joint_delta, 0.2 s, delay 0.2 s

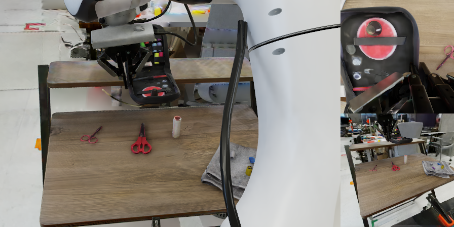R joints 16 37 4 -85 -13 120 23, 675 200 195, 2 -15 -99, -5 99 -15, 10. Camera -254 204 704, 83 -10 -54, -9 -99 5

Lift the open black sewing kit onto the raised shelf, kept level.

R457547538573480500253490
